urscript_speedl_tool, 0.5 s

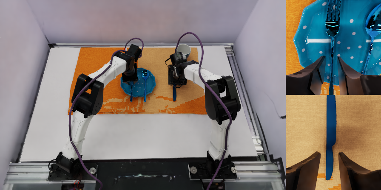R 184 919 620, 2 88 48, 100 -1 -3, 33. L -54 922 629, 4 93 37, 100 -6 2, 21. Camera 964, 1 86 51, 100 -1 0

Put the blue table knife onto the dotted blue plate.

speedl(in_tool([-0.012, 0.004, 0.023, -0.02, 0.00, 0.04]), a=5) # right
rq_move(156) # right
speedl(in_tool([0.043, 0.000, -0.100, -0.04, 0.02, -0.02]), a=5) # left
rq_move(192) # left
